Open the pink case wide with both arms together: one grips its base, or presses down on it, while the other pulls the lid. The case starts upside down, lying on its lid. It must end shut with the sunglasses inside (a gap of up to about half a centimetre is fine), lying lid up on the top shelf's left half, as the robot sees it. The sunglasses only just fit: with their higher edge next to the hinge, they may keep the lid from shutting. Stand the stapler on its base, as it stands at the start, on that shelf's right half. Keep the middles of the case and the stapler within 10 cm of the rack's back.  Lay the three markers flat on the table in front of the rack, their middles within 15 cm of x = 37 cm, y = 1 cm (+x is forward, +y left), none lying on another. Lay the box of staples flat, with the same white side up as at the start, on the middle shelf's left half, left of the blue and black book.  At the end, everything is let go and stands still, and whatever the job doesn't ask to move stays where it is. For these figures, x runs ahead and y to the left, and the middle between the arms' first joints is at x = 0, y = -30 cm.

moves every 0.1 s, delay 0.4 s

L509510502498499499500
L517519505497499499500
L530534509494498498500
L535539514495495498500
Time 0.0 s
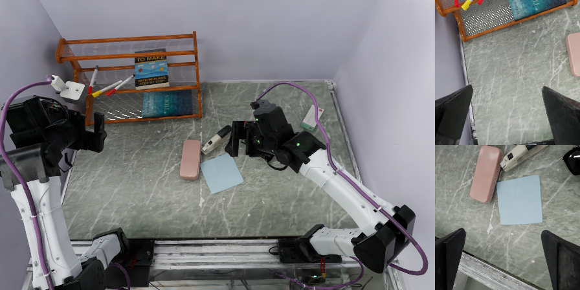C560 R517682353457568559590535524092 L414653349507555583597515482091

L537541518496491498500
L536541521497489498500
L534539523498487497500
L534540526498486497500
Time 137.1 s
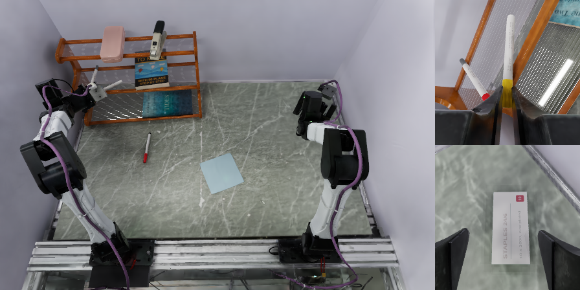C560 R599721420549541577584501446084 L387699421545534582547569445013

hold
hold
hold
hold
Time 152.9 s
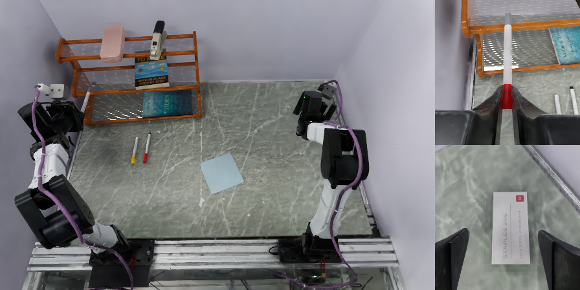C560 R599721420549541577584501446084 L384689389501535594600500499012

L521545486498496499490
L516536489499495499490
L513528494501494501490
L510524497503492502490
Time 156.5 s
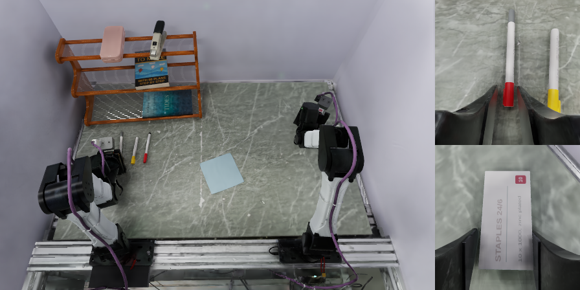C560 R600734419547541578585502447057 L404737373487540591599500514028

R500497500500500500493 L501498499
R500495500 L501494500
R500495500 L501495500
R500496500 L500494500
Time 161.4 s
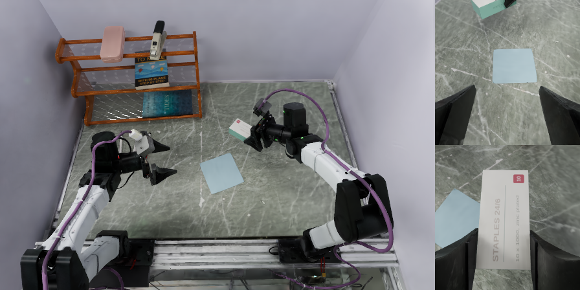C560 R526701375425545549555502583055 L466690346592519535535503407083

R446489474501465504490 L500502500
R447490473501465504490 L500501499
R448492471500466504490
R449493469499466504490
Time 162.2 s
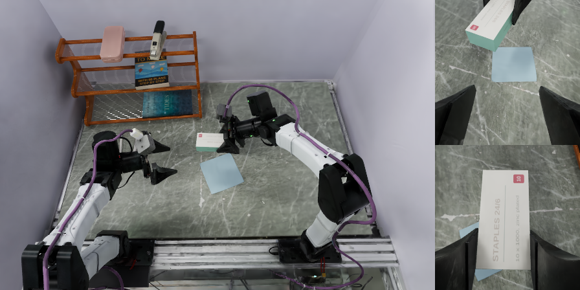C560 R497695362411545498498499600055 L466692346592520535536501407083

R479497481496484505490
R480496483495485505490
R482496486495487505490
R485497488495490506490
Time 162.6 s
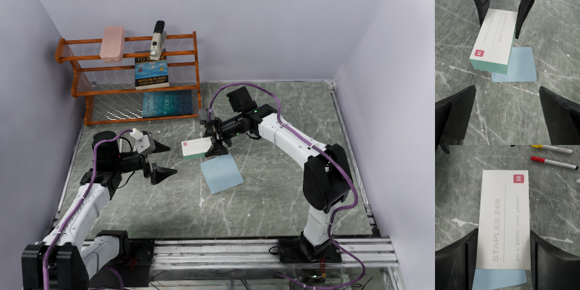C560 R488694357413546482479498598055 L466692346592520535536501407083

R489498488495492506490
R490498490495494506490
R490498490495494506490
R490498490494494506490
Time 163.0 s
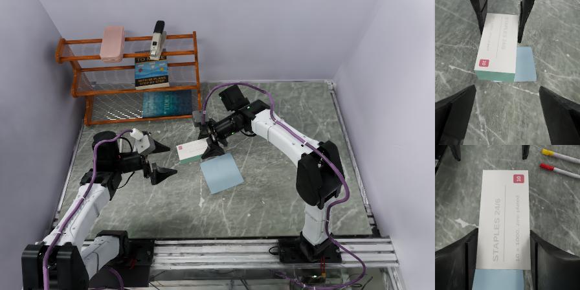C560 R485694355416547474470498595055 L466692346592520535536501407083

R491499491495494505490
R492499493496495504490
R495496496497497503490
R498493498499498503490
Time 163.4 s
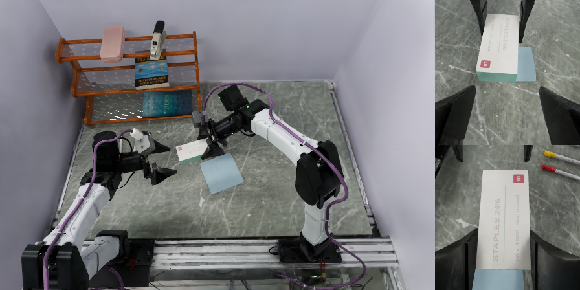C560 R485694354415546473469498595055 L466692346592520535536500407083

R499493499
R500496500
hold
hold
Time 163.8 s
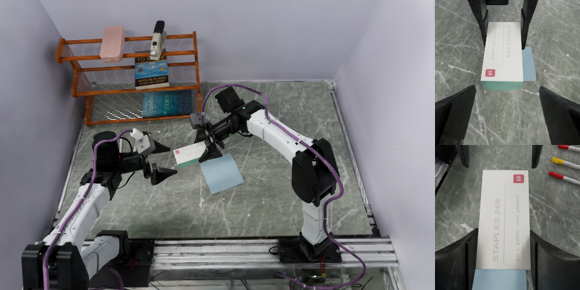C560 R483695352416542467465501594055 L466692346592520535536500407083

hold
hold
hold
hold
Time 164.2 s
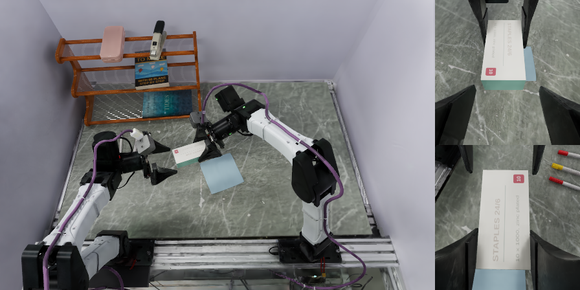C560 R483693352415541466464501593055 L466692346592520535536500407083

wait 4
L507501504
L514503508
L514503508
L516503511
L514501513502497500500
L514500515503497501500
L513500514503497501500
L510499514503497500500
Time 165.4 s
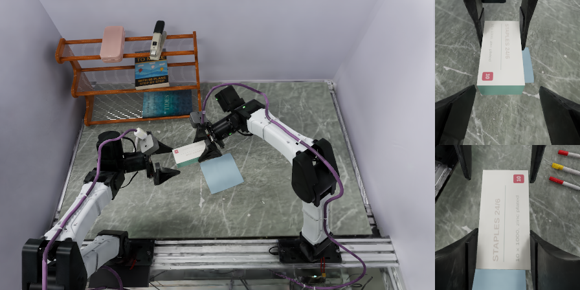C560 R483693352415541466464501593055 L469694346592521533534498406083

L509498513503497500500
L510497513504497500500
L511498512504498500500
L510497511504498500500
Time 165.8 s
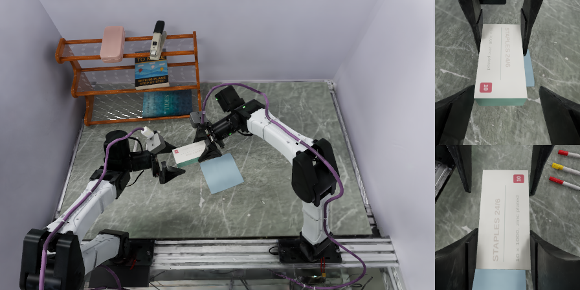C560 R483693352415541466464501593055 L473695348592521533534497406083

L507496510503498500500
L504495509503498500500
L503495508504498500500
L503494508504498500500
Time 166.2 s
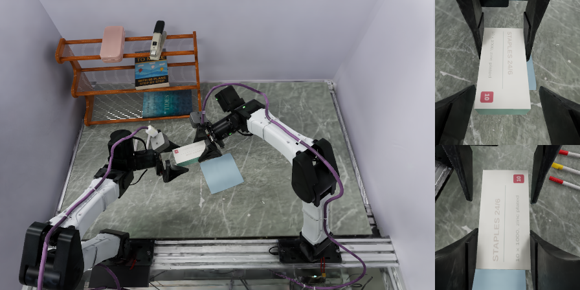C560 R483693352415541466464501593055 L476696350592521533535497406083

L503494508504498500460
L502495507503499500460
L501495505503499500460
L501495503502500500460
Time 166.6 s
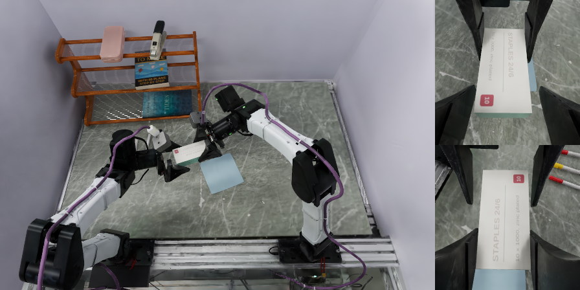C560 R483694352415541467464501593055 L476696350591521534536497407083

L501495502502500500460
L501495502502500500460
L501495502
L501495502
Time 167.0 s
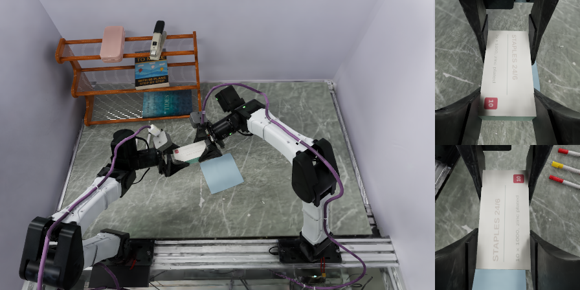C560 R483694352415541467464501593055 L476696351591521535537499407055

L501495502
L501496502
L501496501
L500497501
L500497500
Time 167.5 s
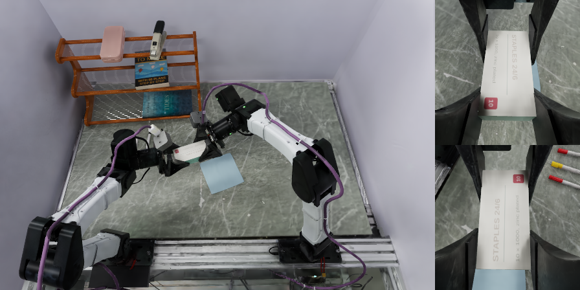C560 R483693352415541467464501593055 L476696352591521536537499407055

L500497500
L500497500
L500498500
R500501499 L500498500
R500502499 L500498500
R500502499
R500501499
R500501498
R500501499
R500501499
R500501499500500500531
R500501499500500500531
R500501499500500500530
R502503498
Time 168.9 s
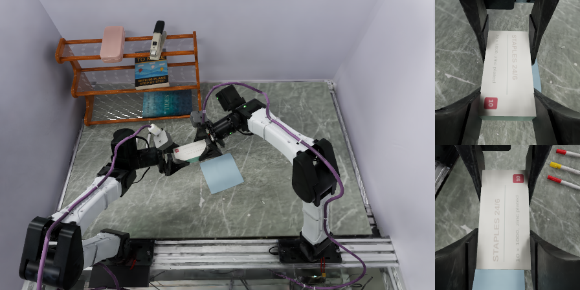C560 R483693353415541467464501593054 L476696352591521536537499407055

R503505499 L501501498
R503505499498501498500 L501501498
R503505499498501498500 L500501499
R519499505498501498500 L483502493
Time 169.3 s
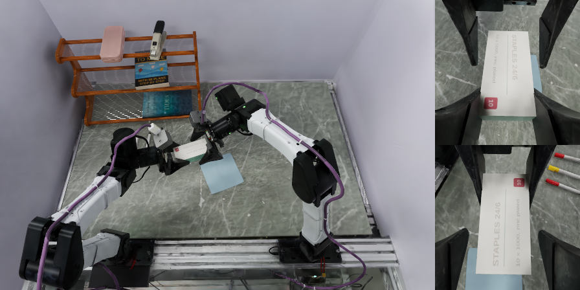C560 R482692353415540467463498593084 L477695352591521536537500407055

R534492511 L466502487
R552486515498504498500 L448501490499493500490
R564478521499507498500 L439504494498488501490
R561483512497513496500 L442510501495482501490
R553487502497517495500 L448516506493481500490
R546492495496521494500 L453516510492479499490
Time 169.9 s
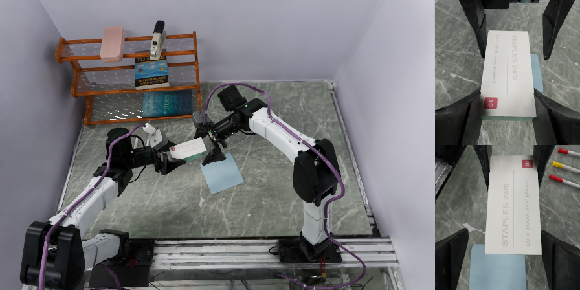C560 R486692354415541467464500593085 L471693352590519538538502408055

R543499496495523492500 L453514513493478498490
R543505506496527491500 L451513516493476498490
R544510513495529490500 L448511520494473498490
R545512513495530489500 L446510523495472498490
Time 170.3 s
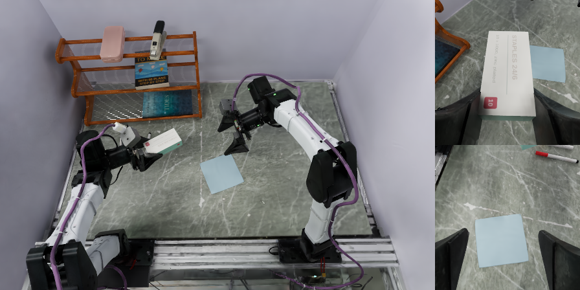C560 R506686357412543480480503598085 L450690357579518558558505419055

R545510513495530489500 L444509525495471498490
R546509513495530490500 L442508527496470498490
R547509512495531490500 L441504528497469499490
R548510512494531490500 L439499529499469499490
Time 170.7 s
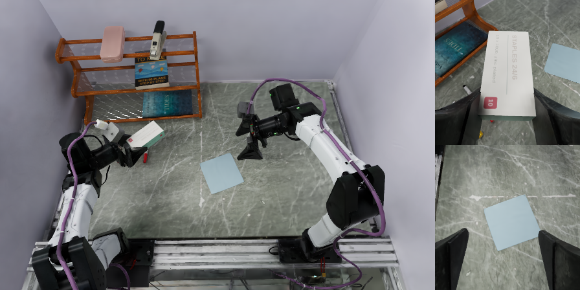C560 R517686355412547497500507600085 L438689362567518572573503432055

R548511511494531489500 L437494530500468500490
R549510511494531489500 L434490531502467501490
R550511510494531489500 L434489530502467501490
R551511509494531490500 L435488529503468501490
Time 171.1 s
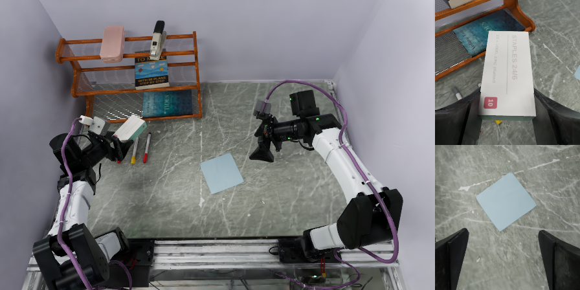C560 R529686356417553518527509596085 L423692369547521586588499452055

R552512508493531490500 L435488528503468501490
R552512507493531490500 L441486530503471502490
R552512506492531490500 L446484532503474502490
R553513503492531490500 L459483534504480502490
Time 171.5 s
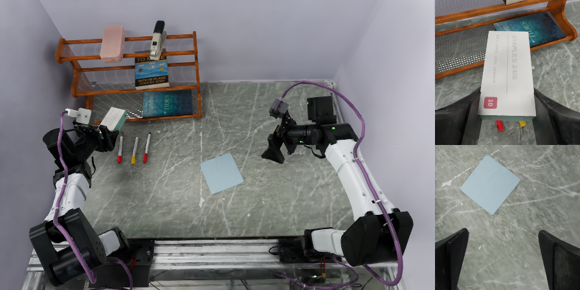C560 R543686357430560539555509583085 L406692378520523595598498480055

R554513502492532490500 L471482535504486502490
R553513501492531490500 L481485525504490502490
R551512501492530491500 L489487515504494502490
R544512501492526492500 L491489506504495502490
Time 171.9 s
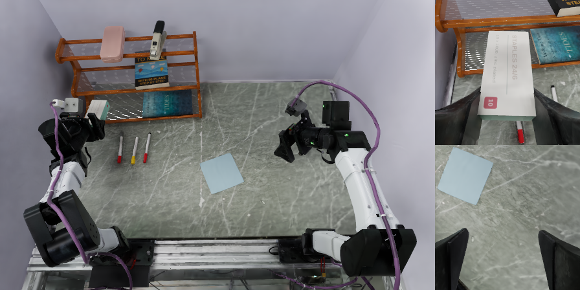C560 R555686359446565554575507566085 L392691388499524597600498501055

R539511500492523493500 L491490503504495502490
R532510500493518493500 L491490503504495502490
R528508500495516494500 L491490503504495502490
R522507501496512495500 L493490503504496502490
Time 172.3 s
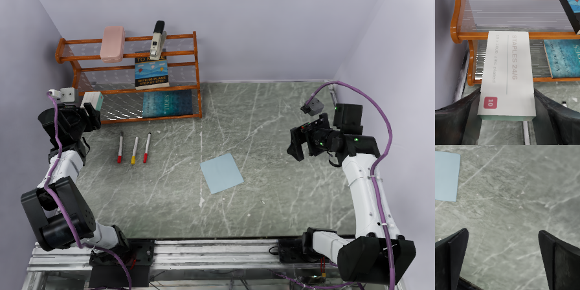C560 R566687359463569562588505547085 L390690393495524597600498505055

R517505502497509496500 L495492503503497502490
R514505502497507496500 L497495502
R512505502497506497500 L499497501
R512505502497506497500
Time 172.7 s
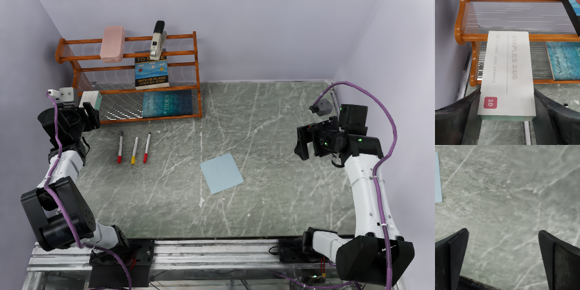C560 R573688359474573563594503535085 L389689393493523597600499508055

R511505502497506497500
R510504502498505497500
R507504502498503498500
R504503502
